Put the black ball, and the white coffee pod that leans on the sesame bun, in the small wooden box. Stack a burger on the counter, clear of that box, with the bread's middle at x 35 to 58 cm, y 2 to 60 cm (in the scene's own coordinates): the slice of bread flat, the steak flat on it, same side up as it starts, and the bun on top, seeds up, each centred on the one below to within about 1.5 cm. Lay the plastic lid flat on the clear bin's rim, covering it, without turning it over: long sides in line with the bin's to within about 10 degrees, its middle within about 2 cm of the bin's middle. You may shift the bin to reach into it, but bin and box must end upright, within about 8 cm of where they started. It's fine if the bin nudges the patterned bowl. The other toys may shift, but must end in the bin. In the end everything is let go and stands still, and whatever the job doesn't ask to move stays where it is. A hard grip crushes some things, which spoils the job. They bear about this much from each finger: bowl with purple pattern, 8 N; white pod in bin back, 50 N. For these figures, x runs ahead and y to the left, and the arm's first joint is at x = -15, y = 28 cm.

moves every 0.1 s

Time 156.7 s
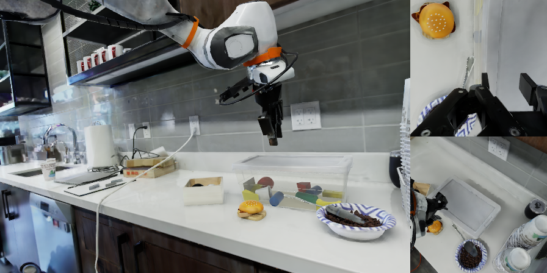C503 R548520417517594531554465577043e430432351

R501507497496502499500
R502505497496503499500
R504503499497502499500
R504501500
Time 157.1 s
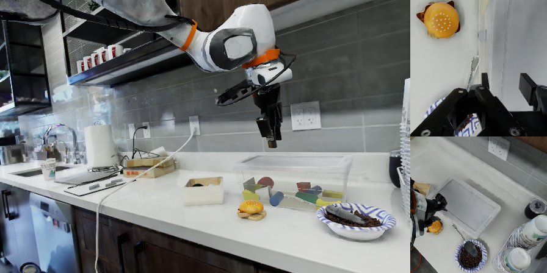C503 R547522417517595528555468577043e430432351

R504501501
R505501501
R504501501
R504501501
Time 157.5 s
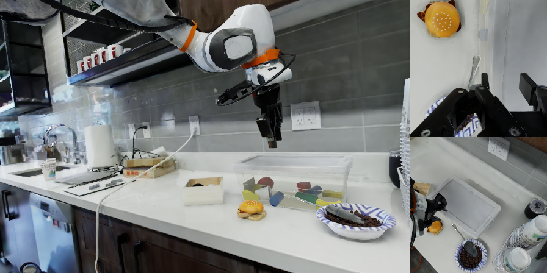C503 R547522416517595527555468577043e430432351

R504500502
R504500502
R503499502
R503499502
